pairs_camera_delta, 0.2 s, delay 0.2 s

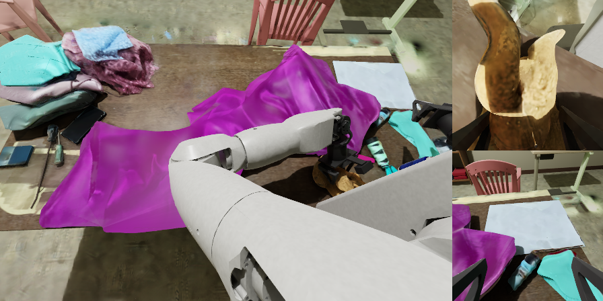R 668 -149 687, 11 -69 71, 99 14 -2, 89. L 392 90 734, 31 81 49, -84 48 -26, 67. Camera 752, 5 -41 -91

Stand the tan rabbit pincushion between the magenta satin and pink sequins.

R: position x=-2 y=+1 z=+1 rotation rx=-0.1 ry=+0.0 rz=+0.1 | L: position x=+3 y=-1 z=-1 rotation rx=+0.1 ry=+0.3 rz=-0.2 grip=-1
